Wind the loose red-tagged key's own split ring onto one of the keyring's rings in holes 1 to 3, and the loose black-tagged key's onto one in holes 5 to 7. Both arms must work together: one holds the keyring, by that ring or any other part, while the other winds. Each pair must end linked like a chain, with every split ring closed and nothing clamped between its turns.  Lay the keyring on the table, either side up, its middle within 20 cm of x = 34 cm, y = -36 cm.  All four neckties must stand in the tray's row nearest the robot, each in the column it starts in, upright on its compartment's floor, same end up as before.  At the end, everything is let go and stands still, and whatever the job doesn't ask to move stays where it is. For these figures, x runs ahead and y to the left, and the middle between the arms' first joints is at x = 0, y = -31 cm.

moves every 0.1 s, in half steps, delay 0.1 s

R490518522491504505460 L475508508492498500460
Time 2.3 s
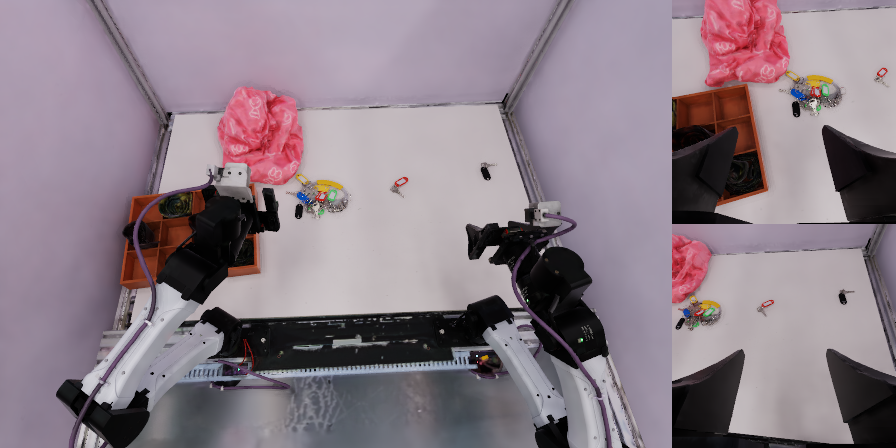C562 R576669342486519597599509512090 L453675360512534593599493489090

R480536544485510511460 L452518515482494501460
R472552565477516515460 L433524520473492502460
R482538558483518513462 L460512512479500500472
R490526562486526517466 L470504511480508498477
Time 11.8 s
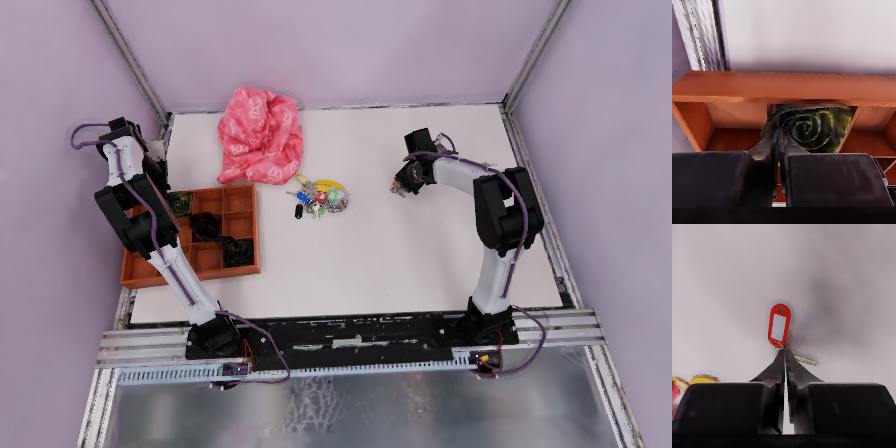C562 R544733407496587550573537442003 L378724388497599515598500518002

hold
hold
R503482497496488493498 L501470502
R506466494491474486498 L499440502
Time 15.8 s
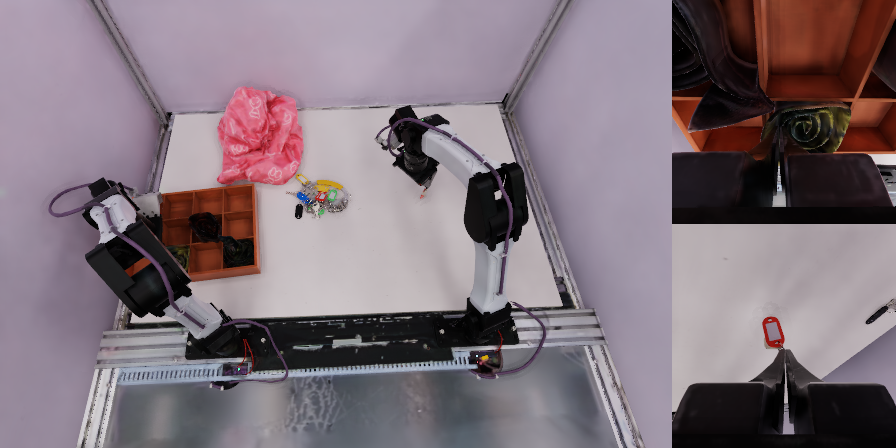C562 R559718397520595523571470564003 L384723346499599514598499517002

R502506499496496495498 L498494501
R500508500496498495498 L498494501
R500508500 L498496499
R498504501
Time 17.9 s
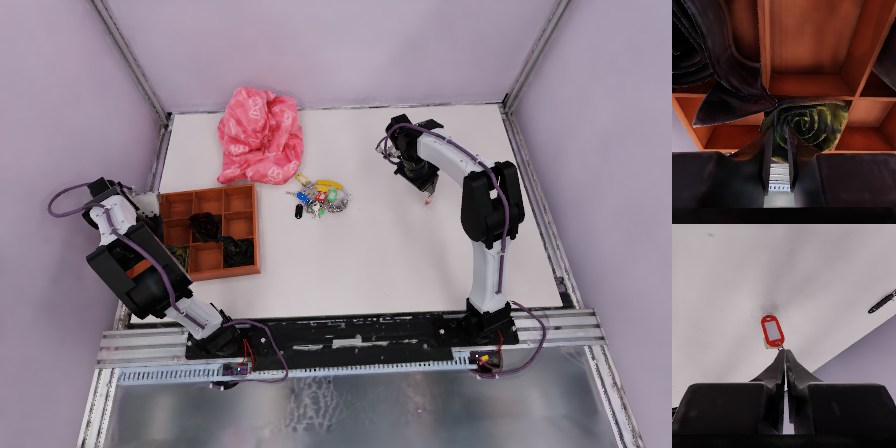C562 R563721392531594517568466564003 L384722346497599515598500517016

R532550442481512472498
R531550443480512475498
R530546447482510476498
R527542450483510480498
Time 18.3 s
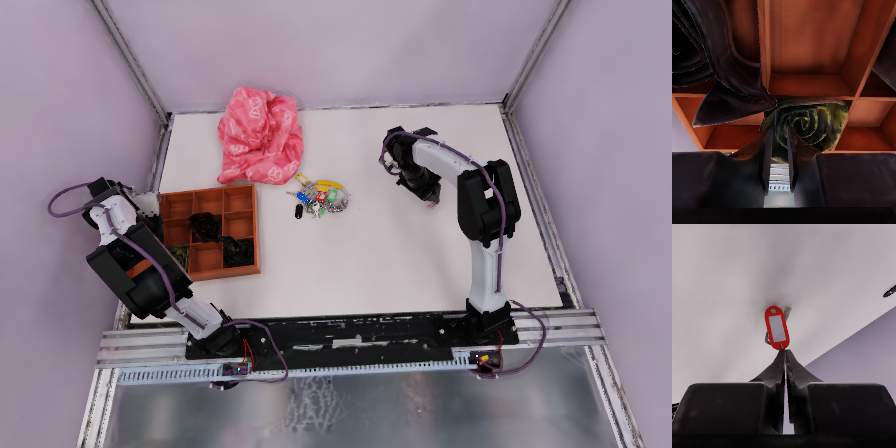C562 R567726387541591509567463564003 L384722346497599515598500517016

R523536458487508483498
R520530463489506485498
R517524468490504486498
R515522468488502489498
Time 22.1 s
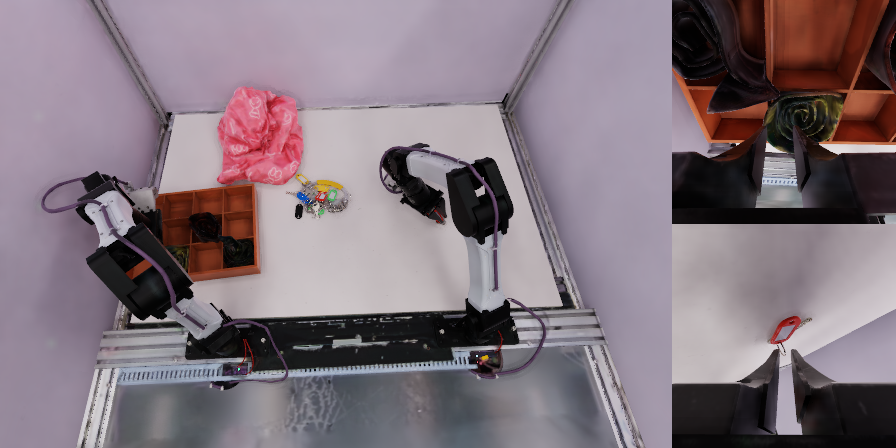C562 R571733378551586498565463566015 L382715347496599517598501517028

R499498502 L473466533496494507500
R499498502 L468490545494490508500
L468510552490490509500
L454512568491488513500
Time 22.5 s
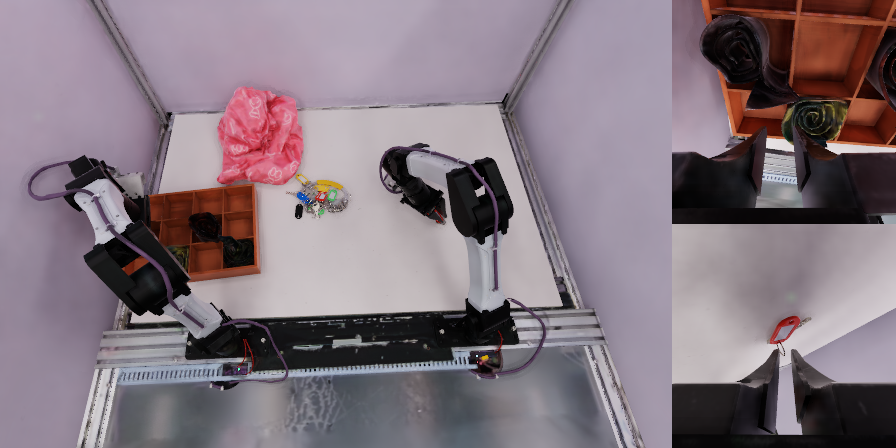C562 R571733378551586499565462566015 L377710353489598517598507521028

L458510561495490512500
L454516562498488515500
L454520560499488517500
L457518559501490516500
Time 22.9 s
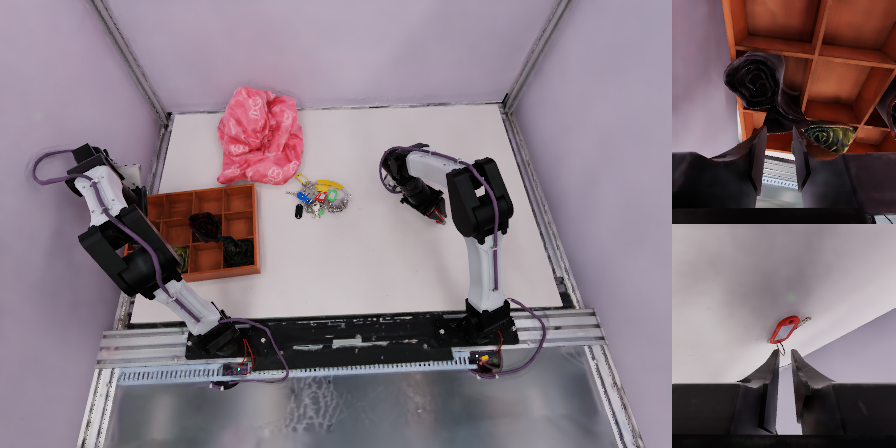C562 R571733378551586499565462566015 L371713361484598513596513524028

L470532547502492512500
L484538530502494508500
L490540522502496506500
L496540516
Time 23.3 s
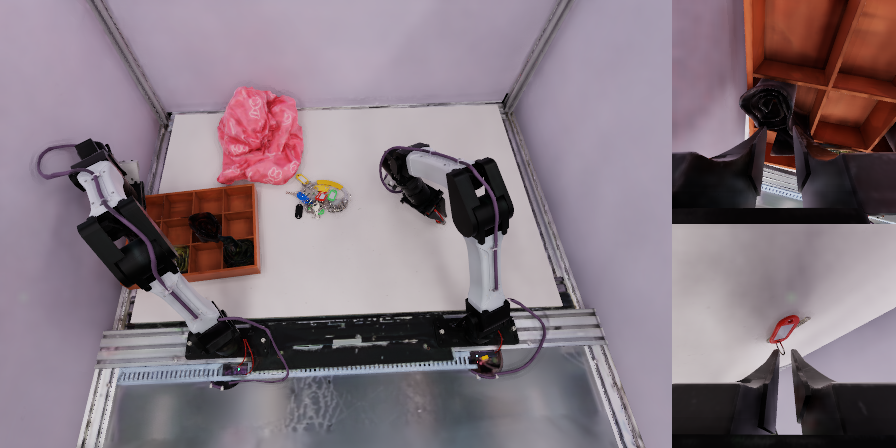C562 R571733378551586499565462566015 L367716365479597514595517527028

L500542513
L500540513
L502540512
L503538510
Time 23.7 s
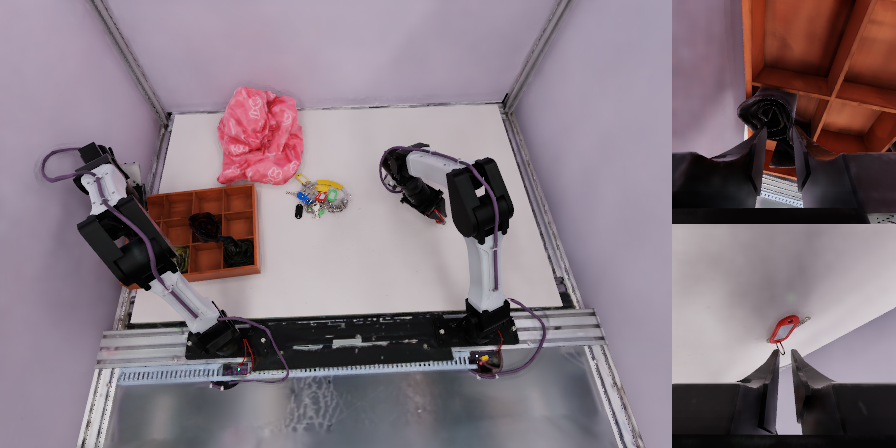C562 R571733378551586499565462566015 L367719365479597514595517527028

L503536510
L503536510
L504538511
L503536510
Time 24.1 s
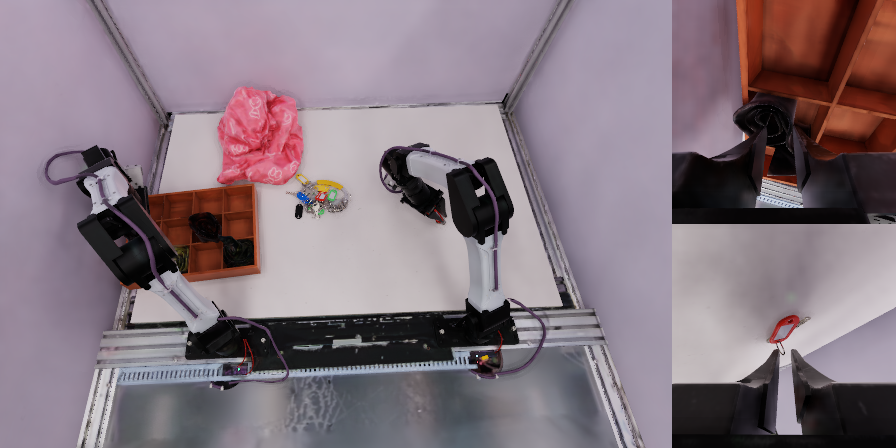C562 R571733378551586499565462566015 L367722365478597515595517527028

L503530510
L503524510
L505520509
L505520509
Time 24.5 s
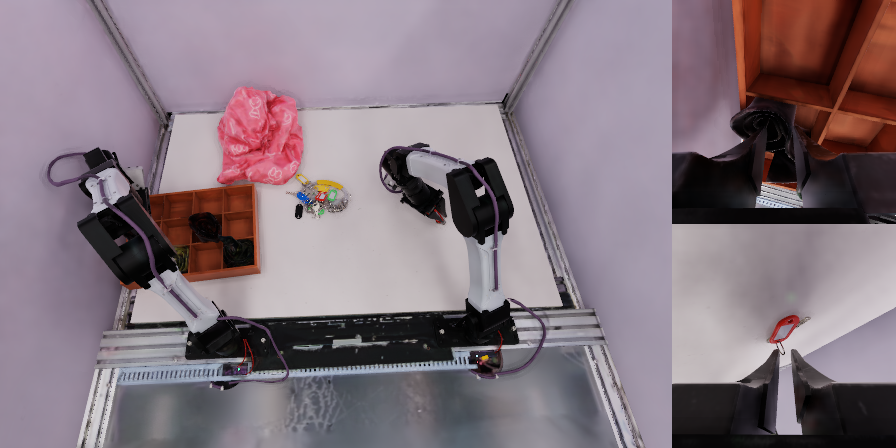C562 R571733378551586499565462566015 L366723366478596515595517527028

L504520507
L503514503
L500506500
hold
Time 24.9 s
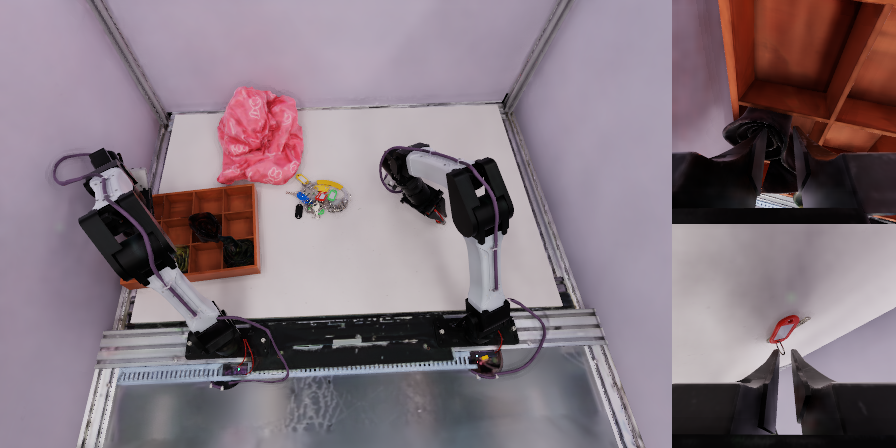C562 R571733378551586499565462566015 L367726366478597513595517527028

hold
hold
R496484501508500506500 L500498500500500500472
R494468500514500510500 L500498500500500500472
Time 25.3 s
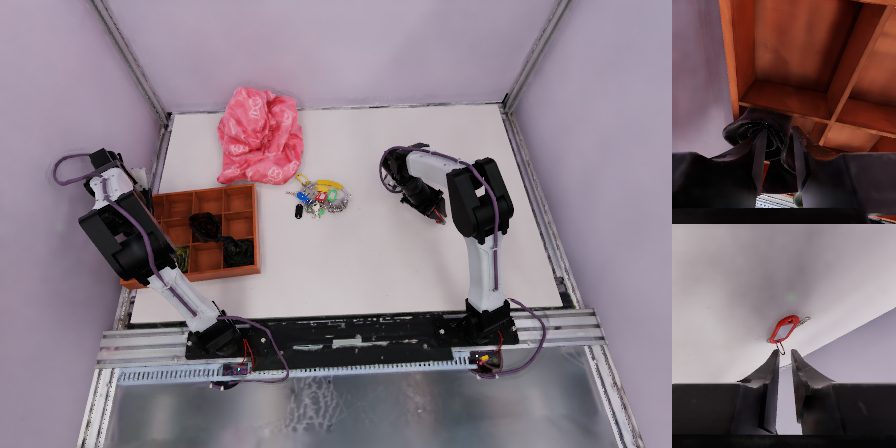C562 R571732379551586499565462566015 L367726366478597513595518527023

R492462500515504523500 L502498499500500500478
R494466494509506531500 L502498499500500500480
R496484489500510540500 L500498500500500500482
R499500484489510547500 L500498500500500500482
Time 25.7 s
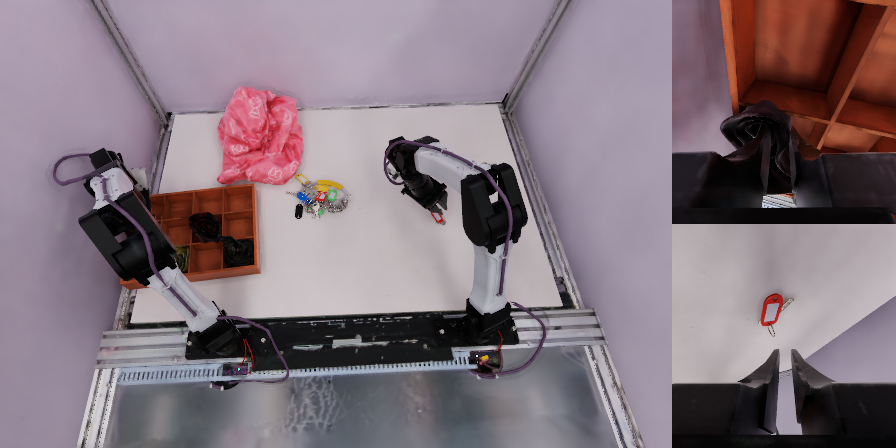C562 R569723380541591509570462560015 L367726366478597513594518528018

R504506484485512553500 L500498500500500500483
R499506484483510555500
R493502483484508557500
R487500483487506558500
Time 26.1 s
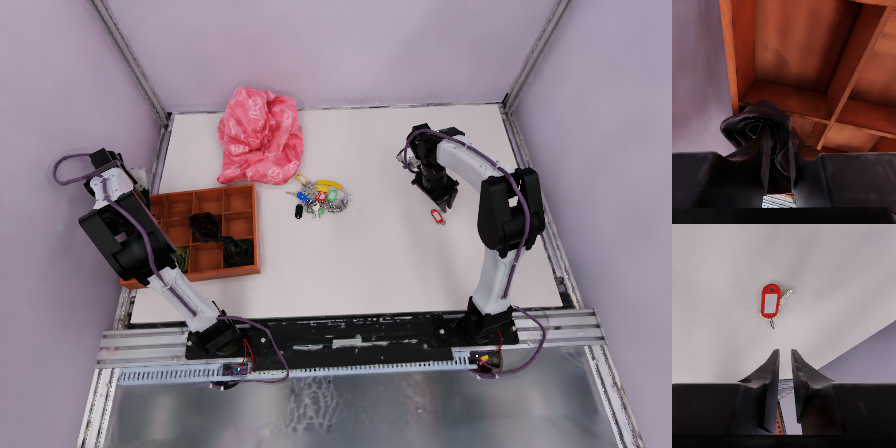C562 R571721380520598504582481554015 L367726366478597513594518528018

R505502509494512550500
R523506533500520540500
R527510542502520529500
R533514555505522522500
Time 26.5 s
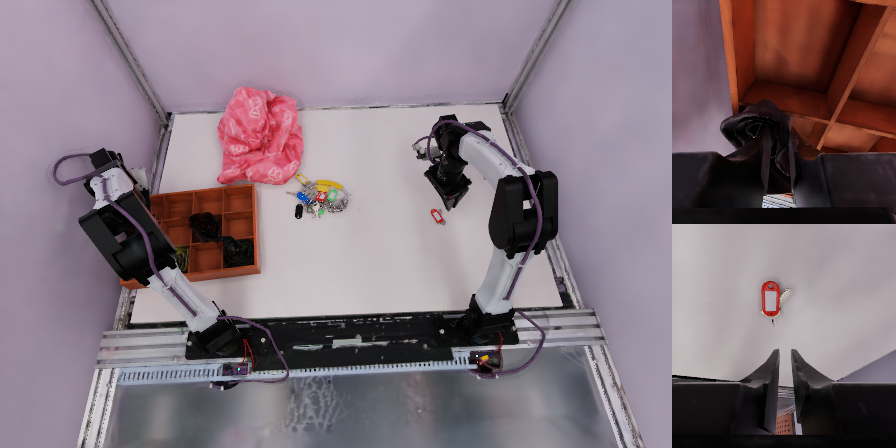C562 R576718383504600505590495544015 L367726366478597513594518528018

R535526560504524520500
R535534558501524518500
R541536565503528518500
R546532569505532517500
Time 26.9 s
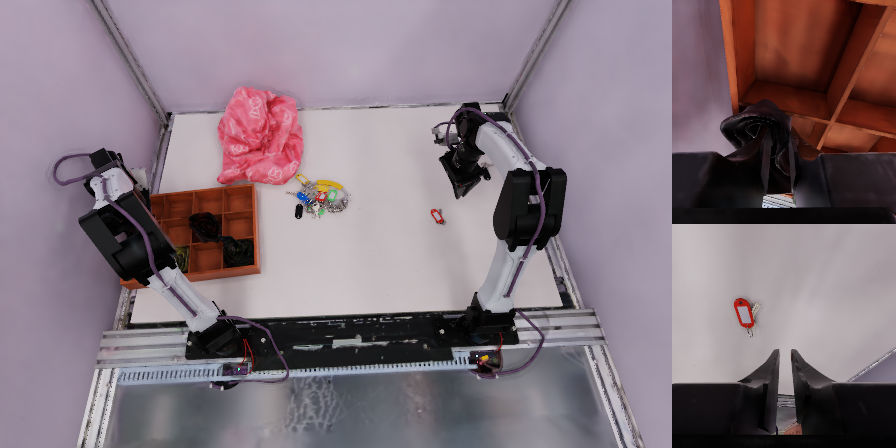C562 R583718391500600508594497533015 L367726366478597513595518528018

R539530567507530517500
R543532571508532519500
R544534570508532519500
R539532567508530519500
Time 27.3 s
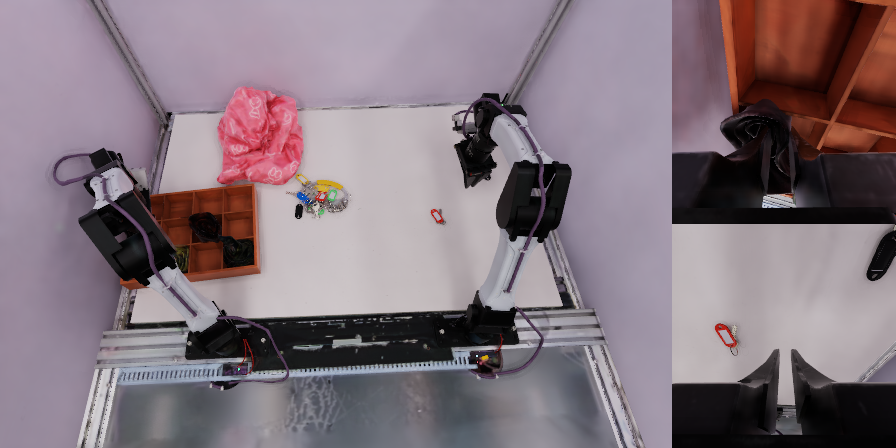C562 R591719401498599514598499517015 L367726366478597513595518528018

R544534570508532519500
R546534569508534519500
R541534567508530519500
R545536566508532519500
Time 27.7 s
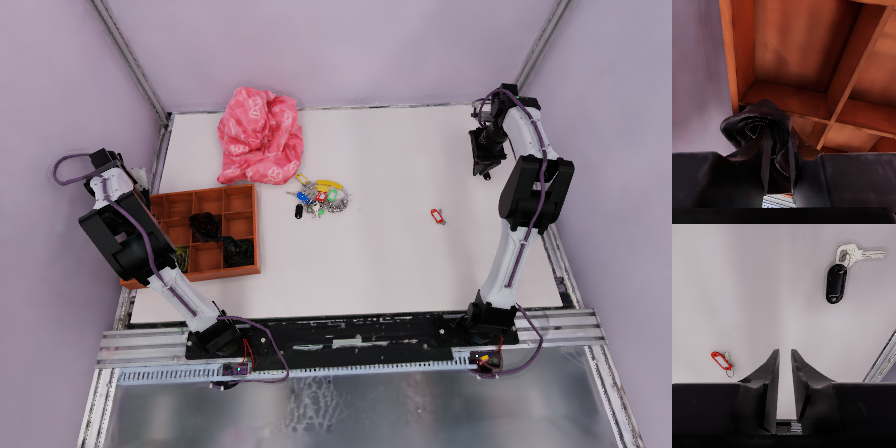C562 R600719412497598522600502501015 L367726366478597513595518528018

R543536560506532519500
R539536559506530519500
R526536538501522518500
R518538526499518517500
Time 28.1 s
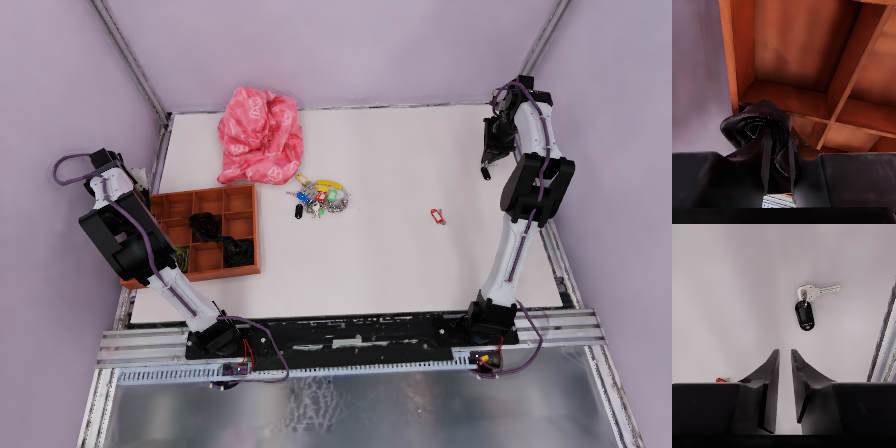C562 R607719421498596529599506487015 L367726366478597513595517528018

R515536521497516518500
R515534527498514515500
R518536524498514515500
R515540514496512514500
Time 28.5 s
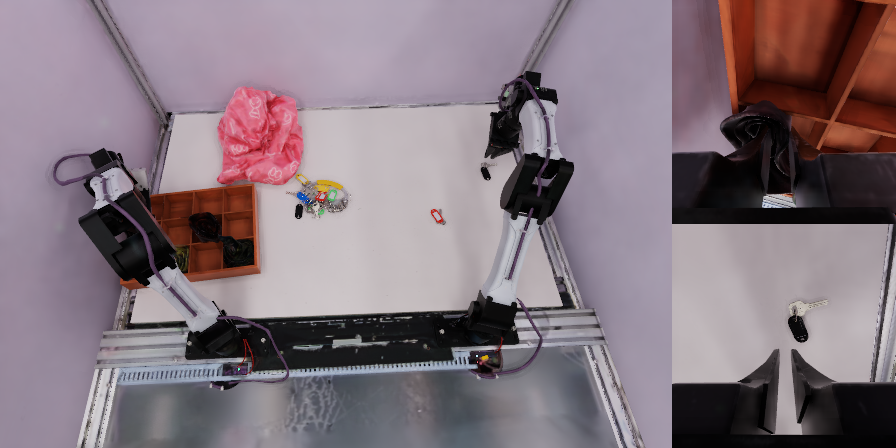C562 R610719426498595531598509480015 L367726366478597513595517528018

R511542509496510514500
R510540512496508514500
R510538514498508513500
R511538515498508513500
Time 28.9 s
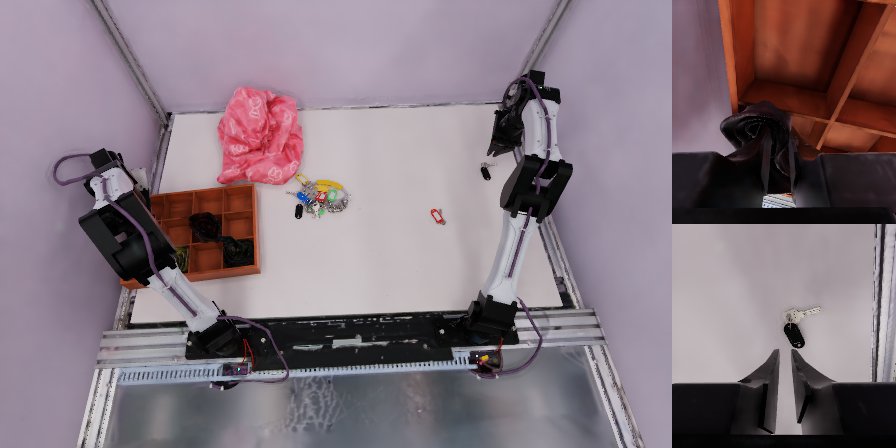C562 R612719428498595532596510476015 L367726366478597513595517528018

R509540508496506514500
R505538503496504514500
R500540500493502512500
R498538499493500512500
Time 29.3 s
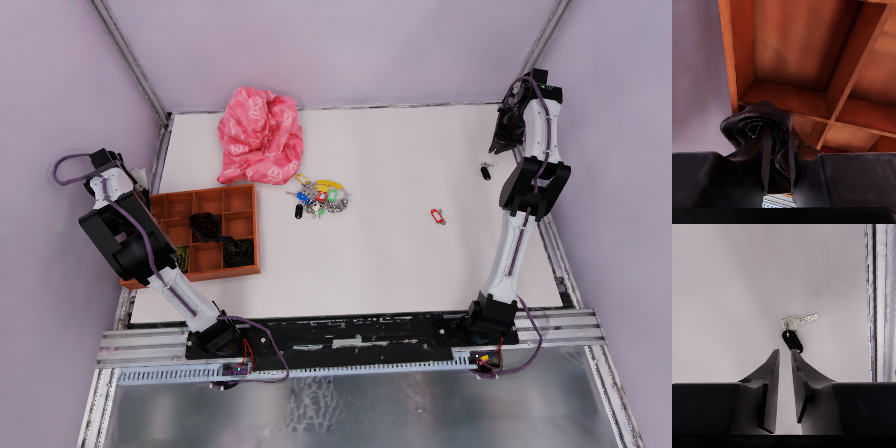C562 R613719429498594533596511473015 L367726366478597513595517528018

R498538499495500512500
R498540499495500510500
R499538496495500510500
R500530500497500505500
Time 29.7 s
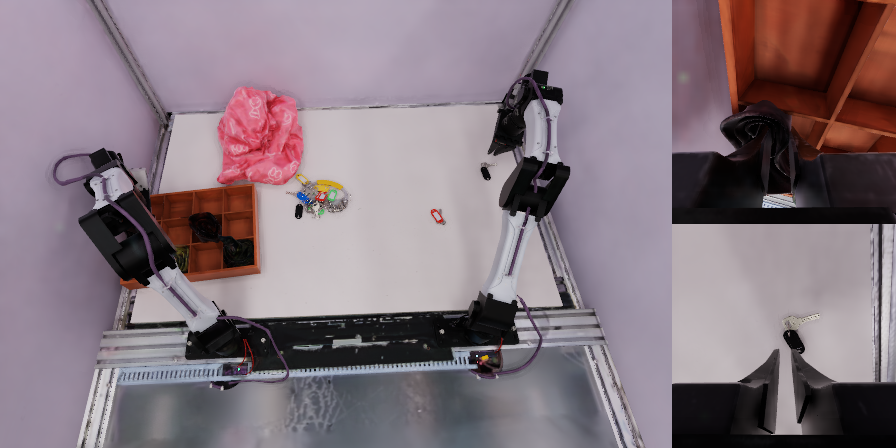C562 R613722429495595531595514472015 L367726366478597513595517528018

R501520502
R499508504
R500496508
R502494508
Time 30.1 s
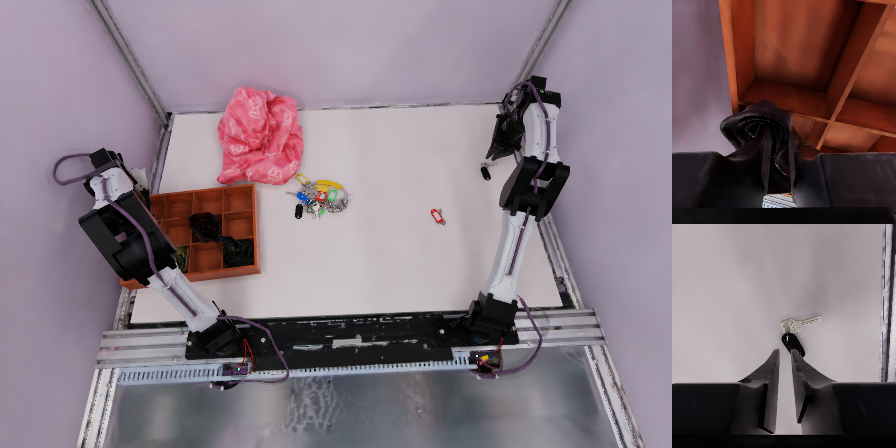C562 R613725428493595530595515472015 L367726366478597513595517528017

R501494504
R501492502
R500492500
R500492500
R500492500
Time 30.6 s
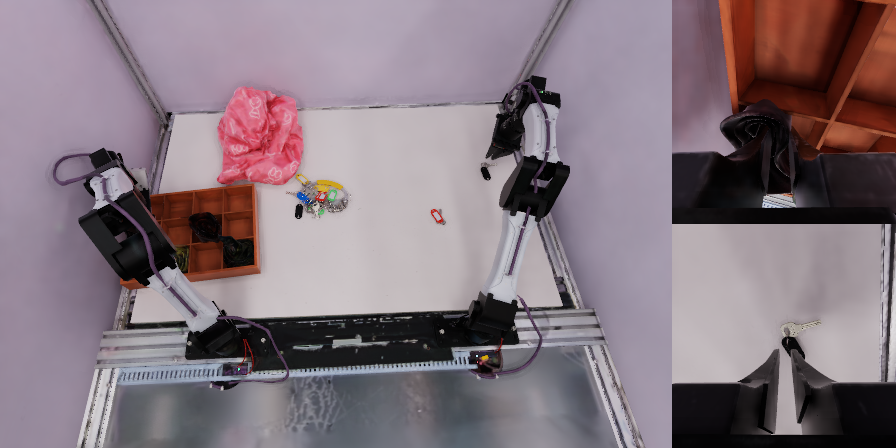C562 R613725429493595530595516472015 L367726366478597513595517528017

R500492500
R500492500
R498504494500496500500 L500472500
R495516491498494501500 L500446500
R494524487498492501500 L501422498
R494516494502490499500 L502410493
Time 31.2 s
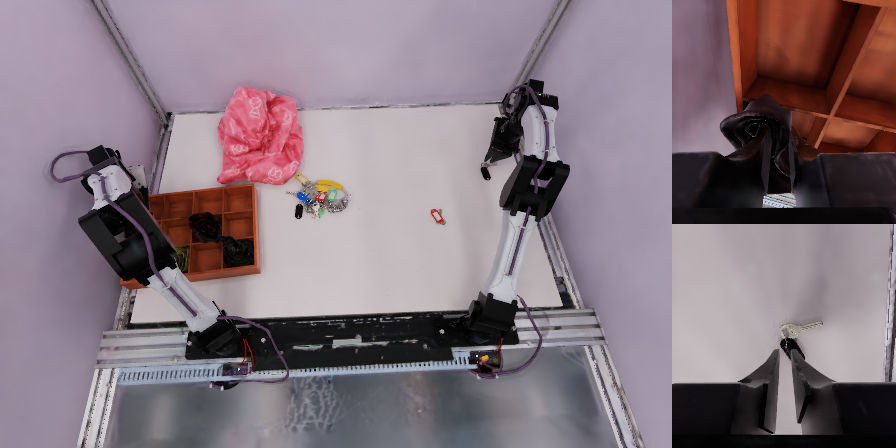C562 R612731426492596526595515472015 L367721367479597512595517528017

R497496503506492498500 L507424462
R500480513510492497500 L511438432
R502472514512494498500 L517458413
R502474512512494498500 L520482394
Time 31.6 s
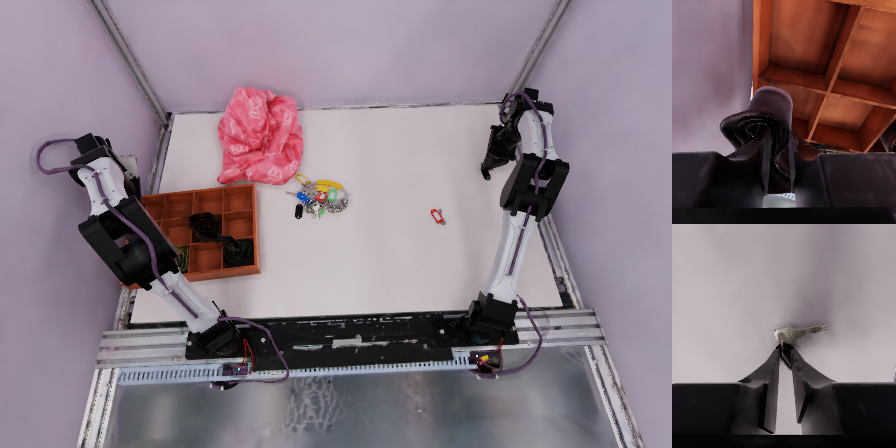C562 R612734425492597525595515473015 L367710364476596516594519529017

R501476510510496499500 L519502390494502495490
R499476509508496500500 L519514404494504494490
R500480508508496500500 L514520431496506495490
R500484506506496500500 L510522457499508496490
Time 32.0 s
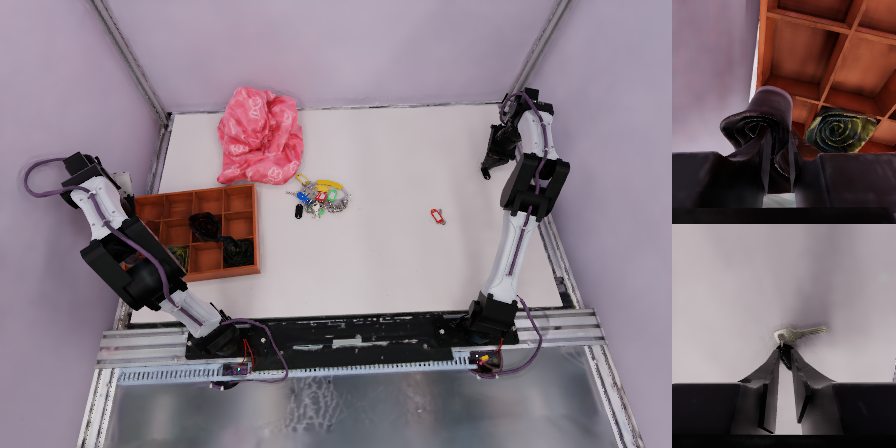C562 R612734426492596526595515473015 L369709349476596512593520530017

R499486504506496498500 L508536472501508496490
R497488505506494498500 L507542481501506498490
R497488505506496498500 L503544491504504499490
R501488504504496499500 L500542494
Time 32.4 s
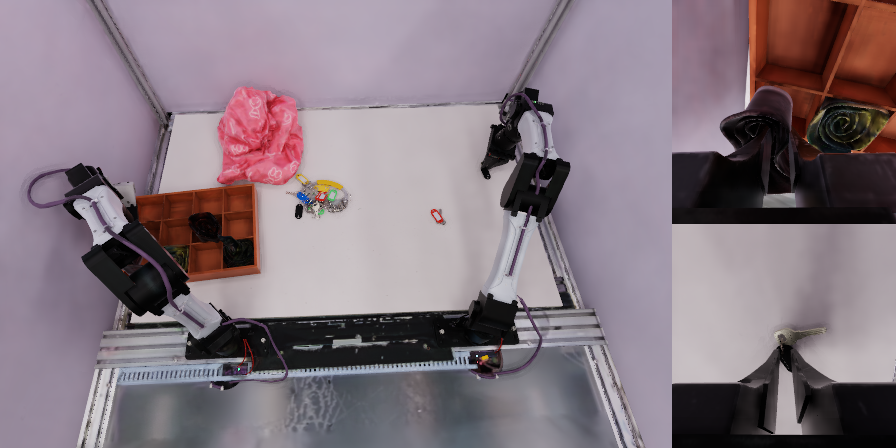C562 R612734426492596527595515474015 L370715346478597510594518528017

R501488504504496499500 L497538497506502500490
R501488504504496499500 L497536497506502500490
R501488504504496499500 L497534497
R501488502504496499500 L498528494
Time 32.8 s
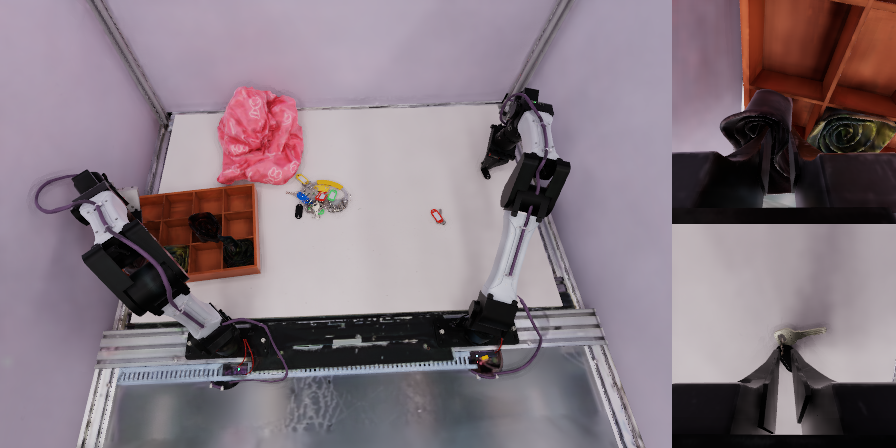C562 R612734426492596527595515474015 L370719346477597512594519528017

R501488502 L501528496
R499488502 L501528496
R499488502 L501532496
R499490502 L501534496
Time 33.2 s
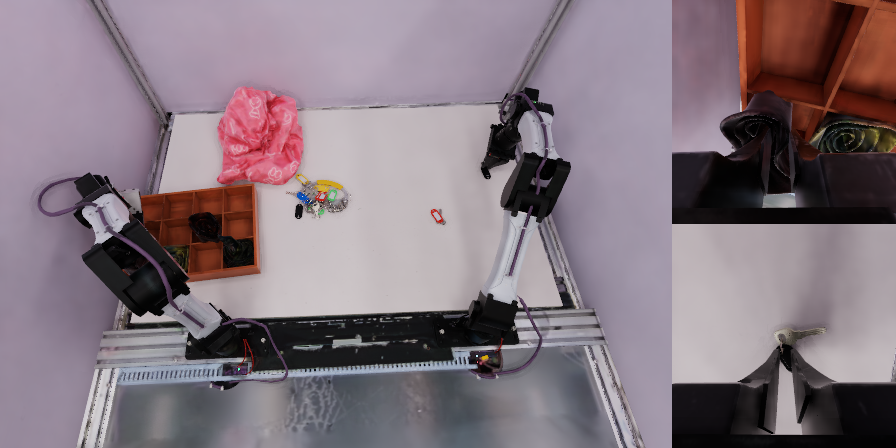C562 R612734426492596528596515475015 L370721346476596512594519528017

R500492500 L501532496
R498496501 L499528496
L499522496
L499520496
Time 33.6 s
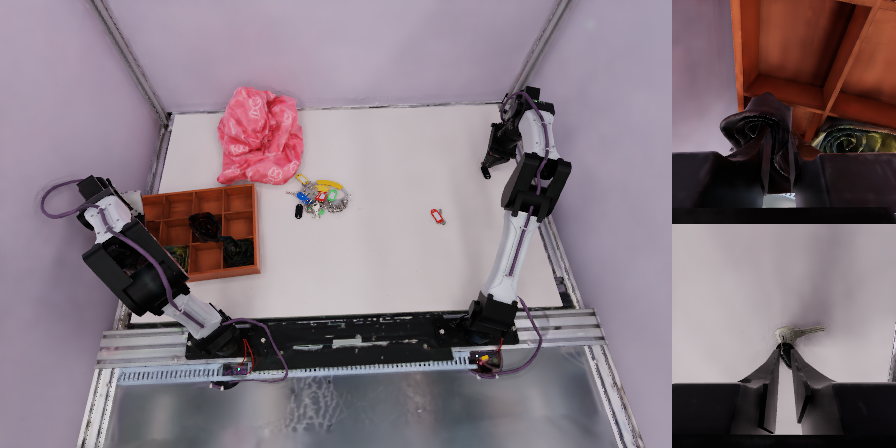C562 R612733427492596529596515476015 L370722346476596512594519529017

L499520496
L499520496
L499518496
L501514498
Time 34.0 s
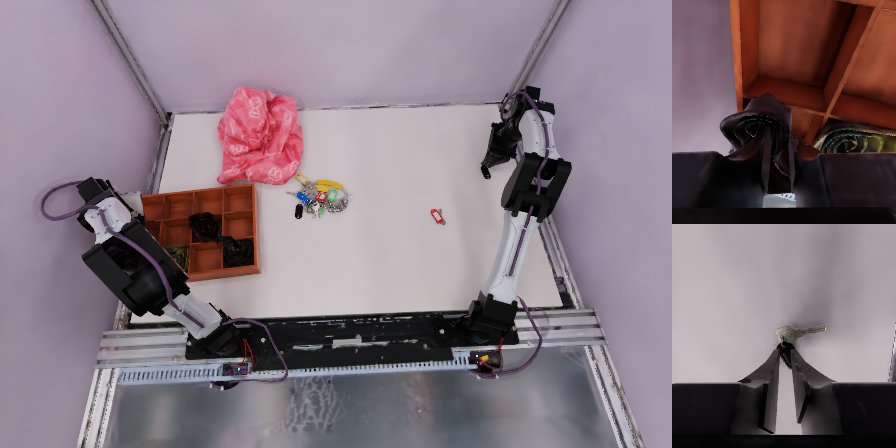C562 R612732427492595529596515476015 L370723346477596514594519528017

L501510498
L501506498
hold
hold
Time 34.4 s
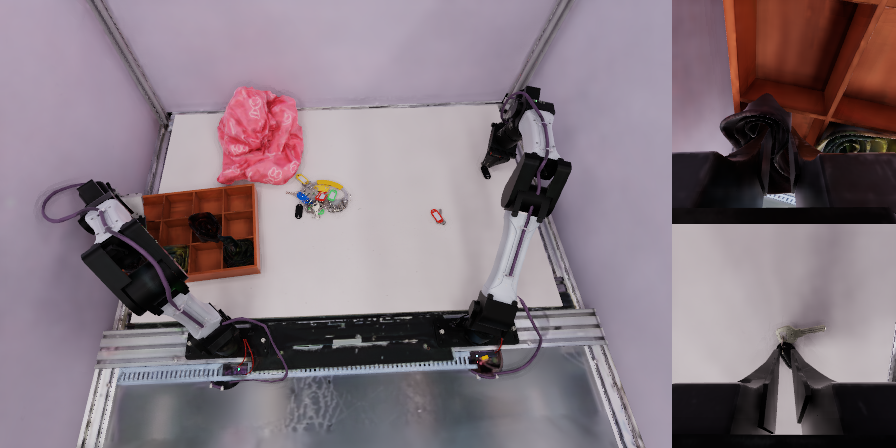C562 R612732427492595529596515476015 L370725346478596514594518527017

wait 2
L502500499498500499514
R496502499 L501500498498500499510
R494502502 L501500498498500499509
R494502502
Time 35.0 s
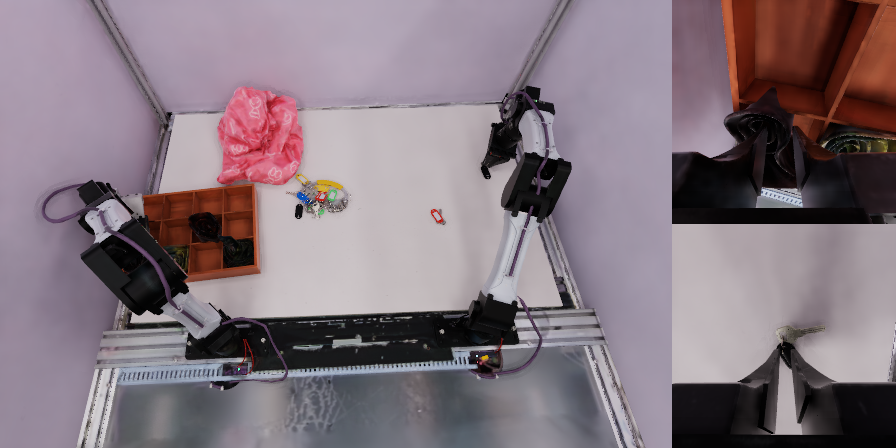C562 R612733427492596528596515476015 L370725346478597514595518527027

R494502502 L502496499
R494502502 L502496499
R494502502
R494500502 L501496498
R496500501 L499496498
L499496498
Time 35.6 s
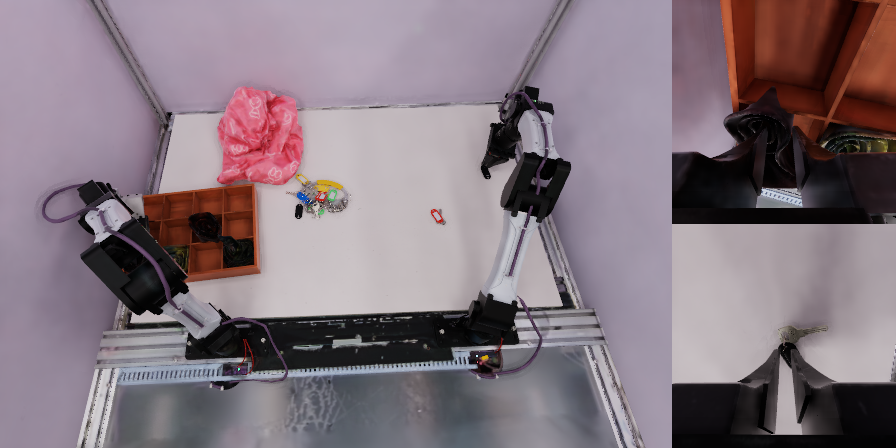C562 R612733427492596528596515476015 L370725346478597513595517527027

hold
hold
hold
hold
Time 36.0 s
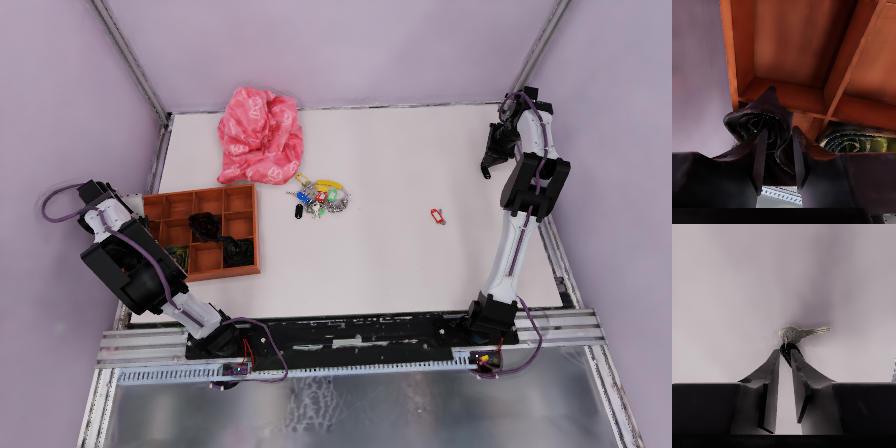C562 R611733427492596528596515476015 L370725346478597513595517527027

hold
R502500501 L500480500
R503502503 L500464500
R501502504 L501454502
R501502504 L502464499
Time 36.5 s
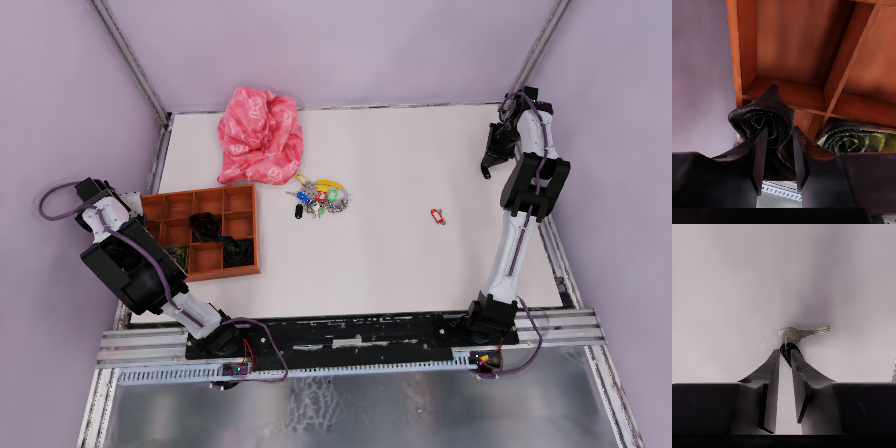C562 R611733427492596528596515476015 L369721346478597513595517527027

R501502504 L506468494
R503502503 L506470492
R501502504 L505468494
R501502504 L503466497
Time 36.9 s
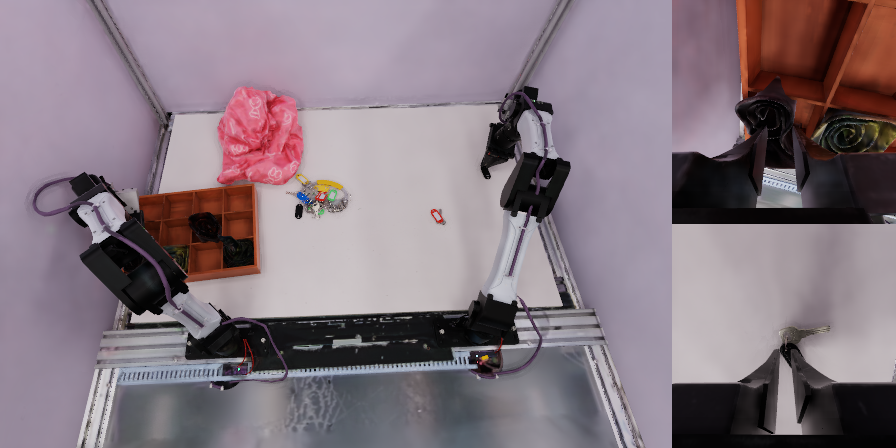C562 R611733427492596528596515476015 L370718346480597512595517527027

R501502504 L503466497
R501502504 L503466497
R502506499 L504464499
R501510496 L504468499
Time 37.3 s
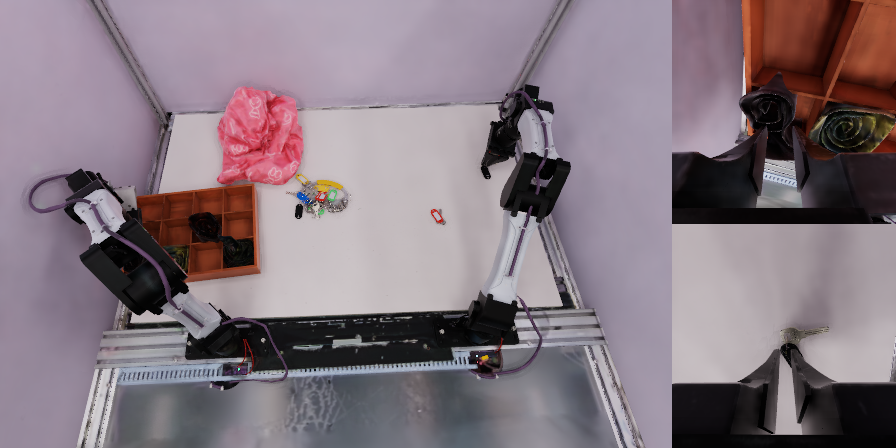C562 R612731428492595530596515476015 L370716346480597511595516527027

R498512494 L503474497
R498512494 L503478497506500505500
R500512494 L501480498506500505500
R500512494 L502480499506500505500
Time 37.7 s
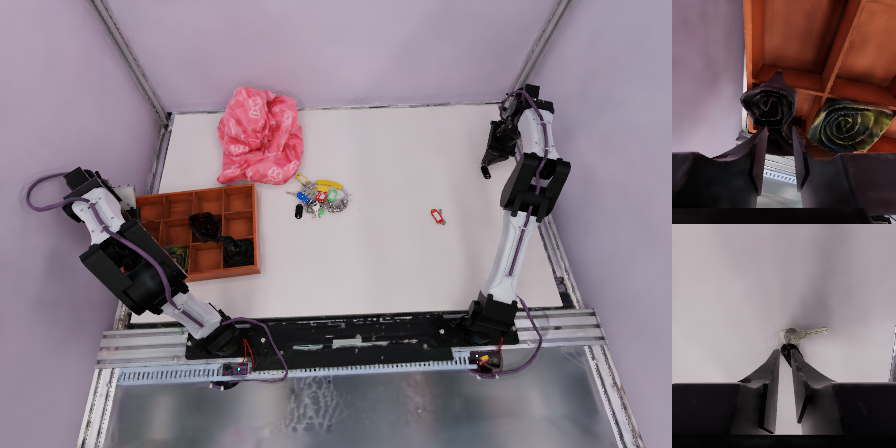C562 R612731428492595530596515476015 L370715346480597511595516527027

R498512494 L500480500506500505500
R498510494 L502484499
R499508496 L500490500
R501506496
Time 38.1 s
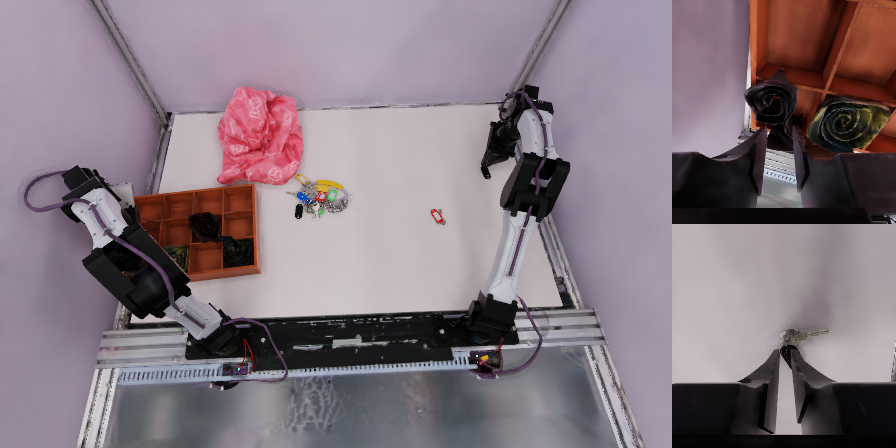C562 R612732428492595529596515476015 L370712346478597514595518527027

R499504496 L501504498
L502504499
L502504499
L502504499
L501504498
L499504498
L502504499
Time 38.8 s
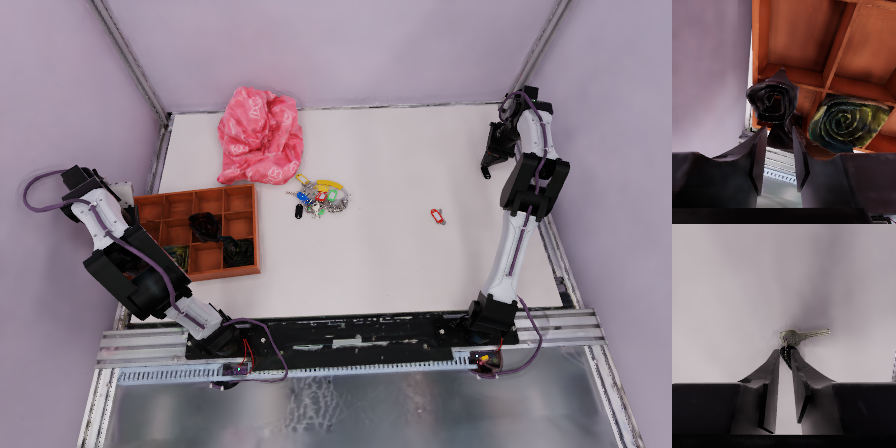C562 R612733427492595529596515476015 L370712346478596514594518527027

L502504499
L502504499
L499504498
R500498500500500500485 L527502513501492496540
R500498500500500500485 L553500530505486494540
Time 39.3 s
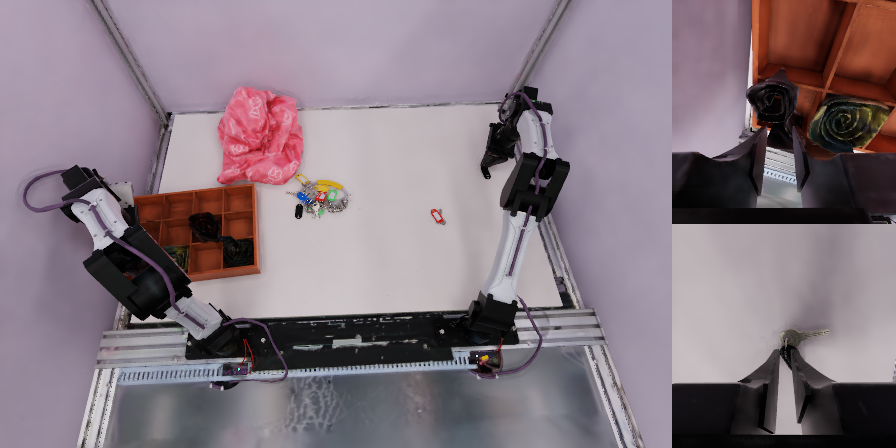C562 R612733427492596528596515476009 L370712346478597514594518528037

R500498500500500500492 L573500540506480492540
L586496549508476491523
L589494546508470491519
L586492541508468491509
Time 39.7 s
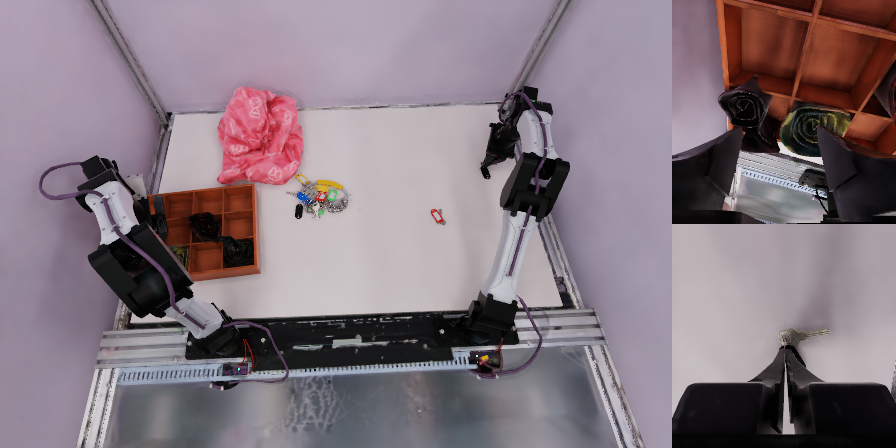C562 R611733427492596528596515476004 L381712353481597515593513533087

L586490541510466491500
L586488541510464493500
L582486542510464493500
L583484546511464495500
